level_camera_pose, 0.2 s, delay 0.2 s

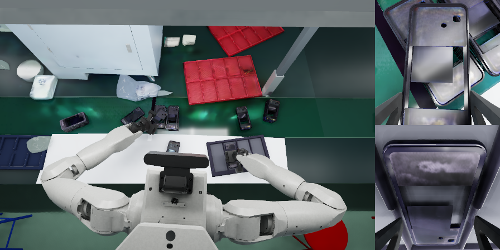R 310 1383 330, -6 96 26, -99 -2 -15, 78. L -202 1336 521, 33 81 48, 83 0 -56, 73. Camera 1413, 1 93 36, 100 -2 0
R578846332494596526401498485078 L449834380533581548583500444073

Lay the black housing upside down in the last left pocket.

R574836334481594529402484487078 L455824377551575543580477445062
